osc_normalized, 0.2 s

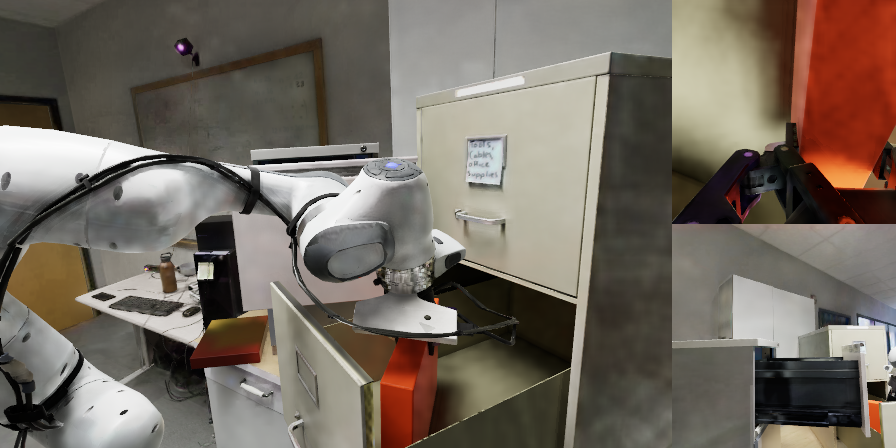R 364 -363 333, 40 8 -91, -21 98 0, 47. Camera -173 -577 675, 81 55 -21, 55 -83 -6

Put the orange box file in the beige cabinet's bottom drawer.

[-0.003, 0.004, -0.001, -0.005, 0.006, -0.004, -0.74]
